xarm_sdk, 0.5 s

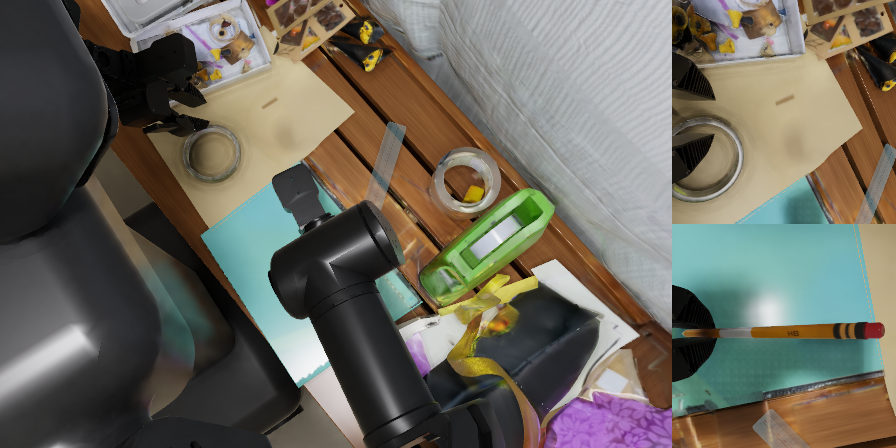R 230 -87 62, 1 10 -100, 100 -8 0, 6. L 188 215 75, 43 -18 -88, -39 -92 0, 29. Camera 156 -214 1119, 11 16 -98, 83 -55 0
right.set_servo_cartesian([230.0, -87.1, 62.2, -179.8, -5.7, 85.2])
right.set_gripper_position(57)
left.set_servo_cartesian([187.8, 215.0, 74.8, -179.8, -27.9, -23.1])
left.set_gripper_position(257)

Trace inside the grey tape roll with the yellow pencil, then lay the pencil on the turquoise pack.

right.set_servo_cartesian([235.0, -101.1, 57.0, -179.8, -2.6, 85.1])
right.set_gripper_position(0)
left.set_servo_cartesian([188.1, 212.1, 67.4, -180.0, -24.9, -24.8])
left.set_gripper_position(263)
